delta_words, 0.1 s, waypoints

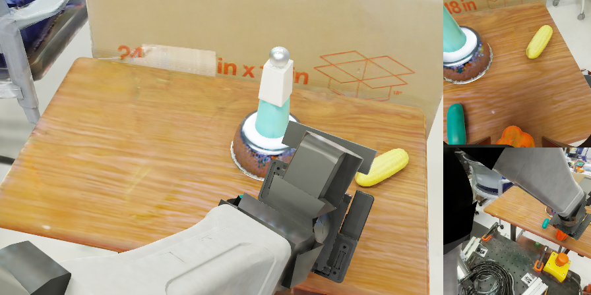R 100 593 343, 31 72 62, 89 0 -45, 67. Camera 639, 0 77 64, 100 0 0

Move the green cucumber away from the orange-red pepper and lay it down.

R left 5 up 11 near 9 tipaway 0 close 1
